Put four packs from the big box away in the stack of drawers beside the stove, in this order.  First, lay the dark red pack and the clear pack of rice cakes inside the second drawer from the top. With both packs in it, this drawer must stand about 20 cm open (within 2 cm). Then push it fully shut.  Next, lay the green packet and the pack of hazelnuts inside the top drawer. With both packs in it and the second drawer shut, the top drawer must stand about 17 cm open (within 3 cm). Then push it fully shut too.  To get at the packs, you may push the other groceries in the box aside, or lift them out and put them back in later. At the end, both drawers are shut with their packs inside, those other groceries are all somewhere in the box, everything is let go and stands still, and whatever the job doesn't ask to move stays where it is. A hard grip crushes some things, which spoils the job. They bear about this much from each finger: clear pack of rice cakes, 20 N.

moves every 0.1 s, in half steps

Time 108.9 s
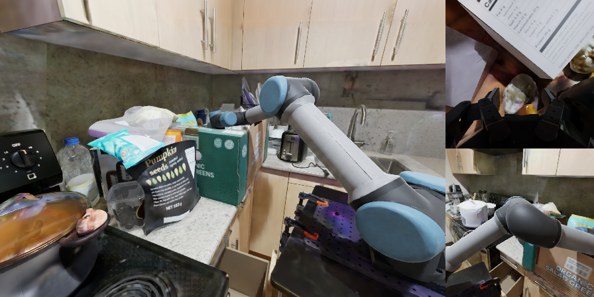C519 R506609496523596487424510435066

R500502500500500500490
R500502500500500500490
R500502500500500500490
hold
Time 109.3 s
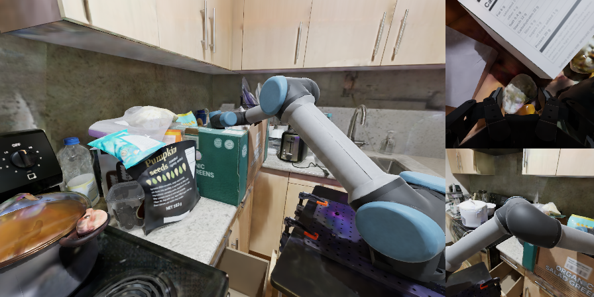C519 R506609496523596487424510435056

hold
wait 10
R501502498500500500509
R501502498500500500509
R501502498500500500509
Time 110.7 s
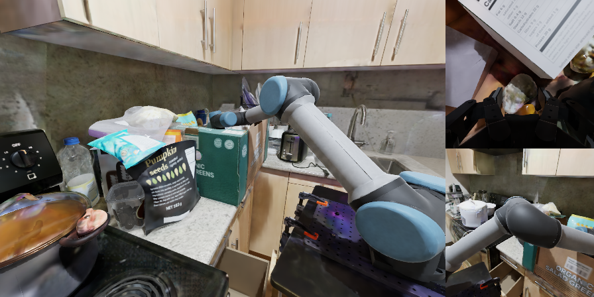C519 R506609496523596487424510435060

R501502498500500500509
R500500500500500500492
R500498500500500500490
R500498500500500500490
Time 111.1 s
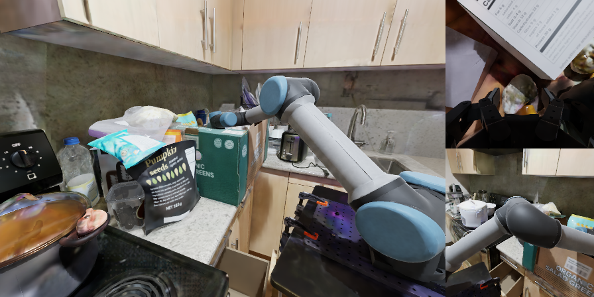C519 R506609496523596487424510435061

R500498500500500500490
hold
hold
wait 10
R499498502500500500509
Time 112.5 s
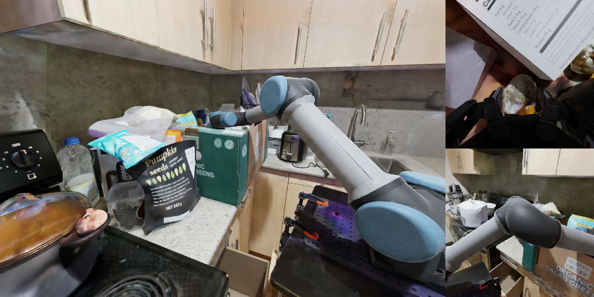C519 R506609496523596487424510435055

R499498502500500500509
R499498502500500500509
R500500500500500500509
R500500500500500500492
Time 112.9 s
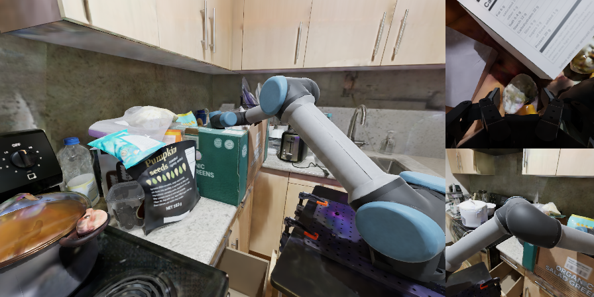C519 R506609496523596487424510435064

R500502500500500500490
R500502500500500500490
R500502500500500500490
hold
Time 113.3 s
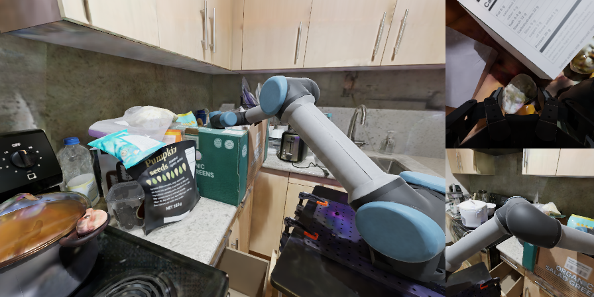C519 R506609496523596487424510435055

hold
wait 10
R500500500500500500509
R500500500500500500509
R500500500500500500509
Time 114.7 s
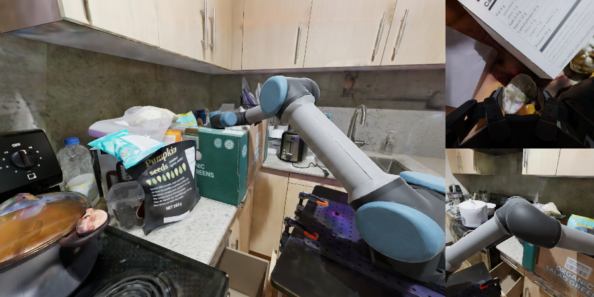C519 R506609496523596487424510435058

R501502498500500500509
R501502498500500500492
R501502498500500500490
R500500500500500500490
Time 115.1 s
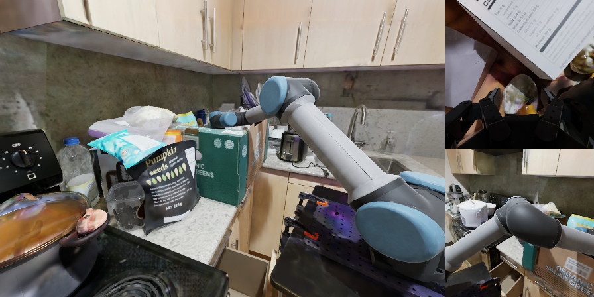C519 R506609496523596487424510435060

R500498500500500500490
hold
hold
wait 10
R499498502500500500509
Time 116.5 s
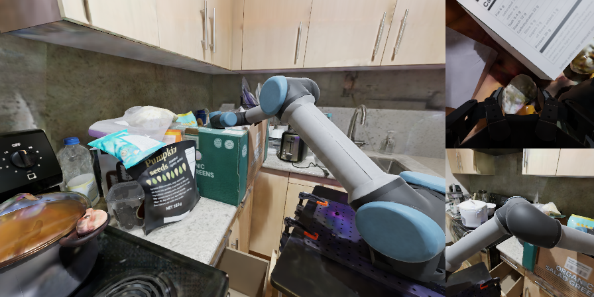C519 R506609496523596487424510435054

R499498502500500500509
R500500500500500500509
R500502500500500500509
R500502500500500500492
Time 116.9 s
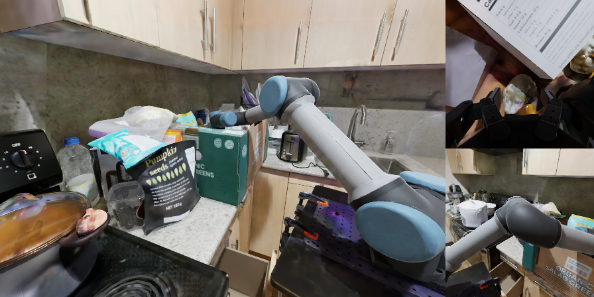C519 R506609496523596487424510435063

R500502500500500500490
R500502500500500500490
R500502500500500500490
hold
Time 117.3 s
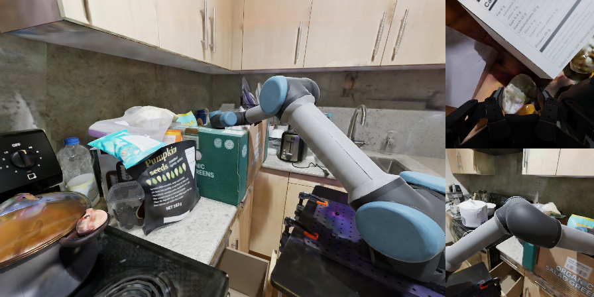C519 R506609496523596487424510435053

hold
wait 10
R501502498500500500509
R501500498500500500509
R501502498500500500509
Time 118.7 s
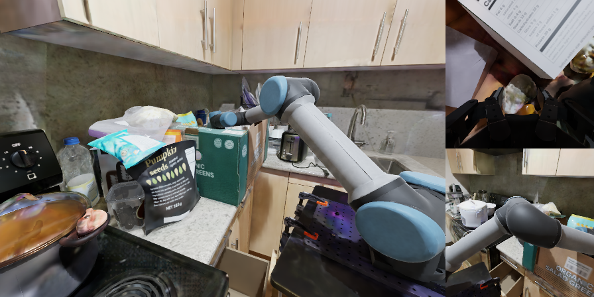C519 R506609496523596487424510435057

R500500500500500500509
R500500500500500500491
R500498500500500500490
R500498500500500500490
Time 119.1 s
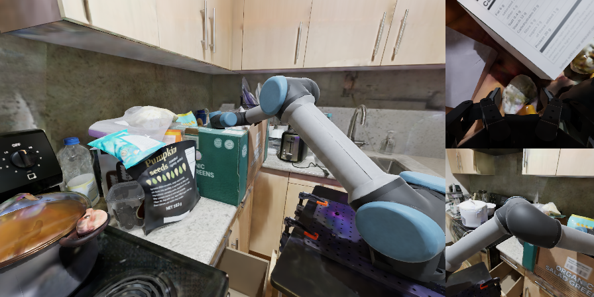C519 R506609496523596487424510435058

R500498500500500500490
hold
hold
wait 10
R499498502500500500509
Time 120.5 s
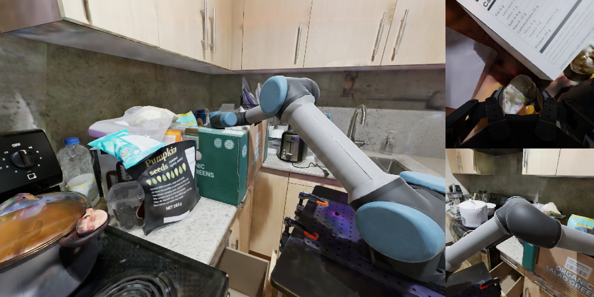C519 R506609496523596487424510435052

R499498502500500500509
R499498502500500500509
R499500502500500500509
R500502500500500500492
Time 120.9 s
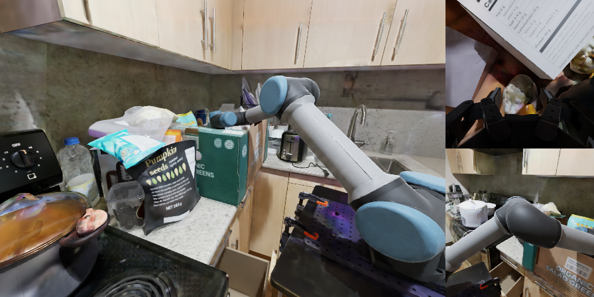C519 R506609496523596487424510435061

R500502500500500500490
R500502500500500500490
R500502500500500500490
hold
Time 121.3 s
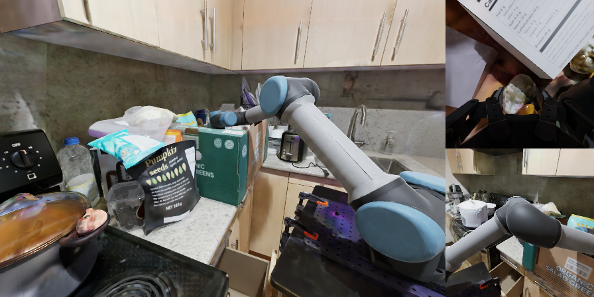C519 R506608496523596487424510435051

hold
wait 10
R501502498500500500509
R501502498500500500509
R501502498500500500509
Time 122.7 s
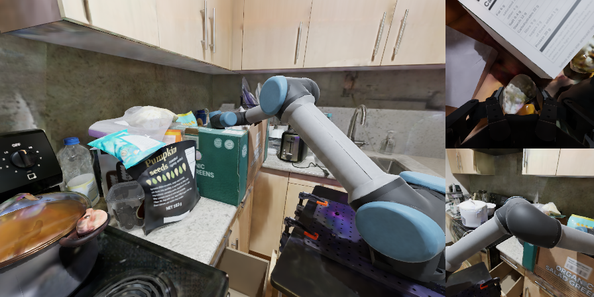C519 R506609496523596487424510435055

R501502498500500500509
R500500500500500500492
R500498500500500500490
R500498500500500500490
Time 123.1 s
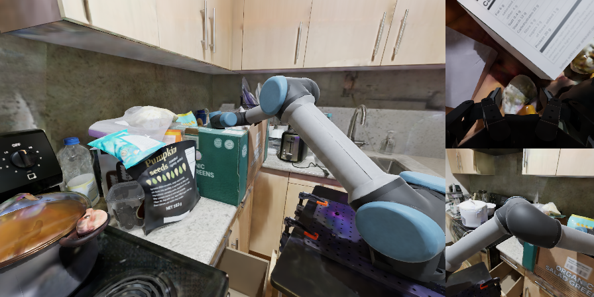C519 R506609496523596487424510435056

R500498500500500500490
hold
hold
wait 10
R499498502500500500509
